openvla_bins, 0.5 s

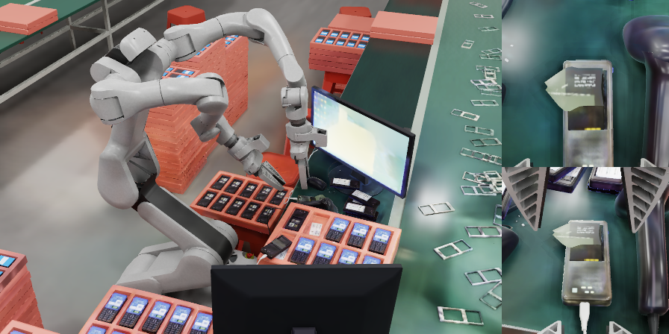R 110 66 2025, 72 64 28, -18 55 -82, 25. L 198 47 1994, 15 83 53, -19 55 -81, 63. Camera 1266, 0 -83 -56

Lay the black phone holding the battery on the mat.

128 128 128 128 128 128 55 128 128 128 128 128 128 136
